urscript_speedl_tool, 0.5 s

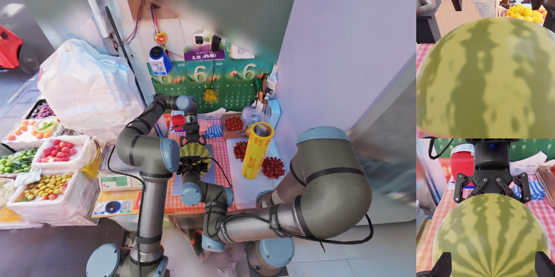R -96 820 505, -6 58 81, 100 0 8, 88. L -100 896 609, 5 61 -79, -100 0 -7, 87. Camera 1166, -2 78 63, 100 2 0

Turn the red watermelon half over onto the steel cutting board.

speedl(in_tool([-0.174, -0.002, 0.052, 0.00, 0.00, 0.00]), a=5) # right
rq_move(0) # right
speedl(in_tool([-0.028, 0.003, -0.013, 0.00, 0.00, 0.00]), a=5) # left
rq_move(1) # left
